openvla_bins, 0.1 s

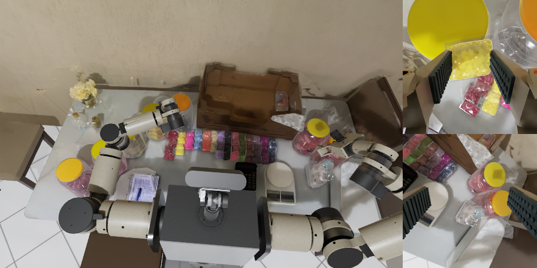R 487 28 954, 3 -6 100, 84 -55 -6, 76. L -203 -95 1272, -24 10 97, 93 -25 26, 38. Camera 1280, 2 -52 -86

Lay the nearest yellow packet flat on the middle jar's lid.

128 128 128 128 128 128 255 115 117 132 125 132 123 0
